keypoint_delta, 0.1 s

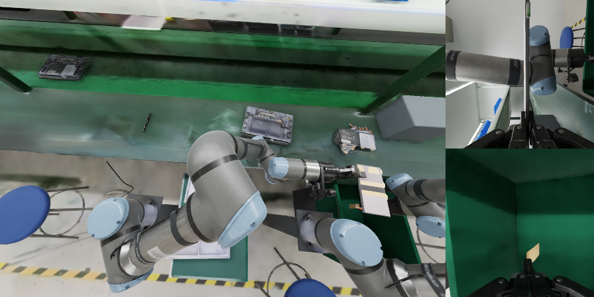R 777 893 7, -34 94 3, 94 34 -9, 1. L 506 549 108, 100 1 -9, -1 100 0, 6. Camera 752, 1 93 35, 100 -1 0

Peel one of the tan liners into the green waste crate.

R495605496531511497524504498 L500500500500494500500505500
